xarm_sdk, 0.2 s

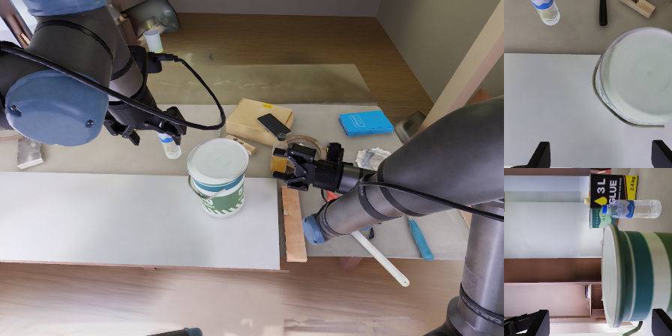R 451 -47 260, 34 94 -4, 0 -4 -100, 87. L 402 217 383, 29 0 -96, 0 -100 0, 88. Camera -1 3 746, 67 1 -75, 0 -100 -1
right.set_servo_cartesian([450.9, -47.3, 259.5, -92.2, -0.9, -20.1])
right.set_gripper_position(849)
left.set_servo_cartesian([402.4, 217.4, 383.5, 179.9, -16.9, 0.1])
left.set_gripper_position(850)

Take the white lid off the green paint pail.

right.set_servo_cartesian([454.2, -38.4, 255.4, -89.8, 0.2, -19.6])
left.set_servo_cartesian([402.5, 217.4, 383.6, 179.9, -16.9, 0.1])
